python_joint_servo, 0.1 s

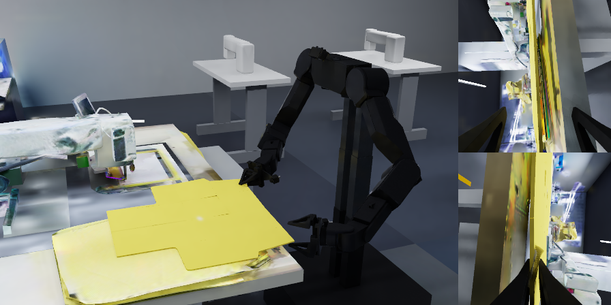R joints -22 12 63 -89 58 9 32, 550 78 45, 86 47 -21, 19 8 98, 9. L joints 5 -45 -8 52 -42 25 59, 533 468 34, 80 -60 -8, -5 5 -100, 73. Torso joints 60. Base. Camera 1186 1702 811, -32 -88 -34, -94 34 0
right.servo_j([-0.385, 0.209, 1.091, -1.552, 1.009, 0.155, 0.558])
right.gripper.move(0.009)
left.servo_j([0.080, -0.782, -0.140, 0.902, -0.733, 0.441, 1.026])
left.gripper.move(0.073)
torso.move(0.060)
base.move(0.000, 0.000, 0.000)

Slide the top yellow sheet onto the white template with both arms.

right.servo_j([-0.366, 0.229, 1.100, -1.575, 1.021, 0.153, 0.567])
right.gripper.move(0.000)
left.servo_j([0.081, -0.782, -0.141, 0.901, -0.734, 0.441, 1.026])
left.gripper.move(0.074)
base.move(0.000, 0.000, 0.001)
